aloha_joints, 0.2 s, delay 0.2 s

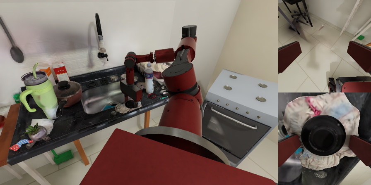R joints -25 0 14 -106 87 80 134, 333 -656 21, 0 0 -100, -89 46 0, 92. L joints -66 -89 107 -128 18 56 -16, 470 416 -129, 76 -1 -65, 0 -100 2, 92. Torso joints 569. Base. Head -69 37. Camera 52 -54 606, 28 -75 -60, -93 -36 1
[-1.153, -1.560, 1.860, -2.230, 0.315, 0.984, -0.285, 1.00, -0.428, 0.004, 0.247, -1.857, 1.516, 1.395, 2.345, 1.00, 0.569, 0.000, 0.000, 0.000, -1.200, 0.648]

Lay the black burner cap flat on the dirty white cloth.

[-1.153, -1.560, 1.860, -2.230, 0.315, 0.984, -0.285, 1.00, -0.387, 0.002, 0.285, -1.873, 1.529, 1.494, 2.352, 0.87, 0.569, 0.000, 0.000, 0.000, -1.199, 0.647]
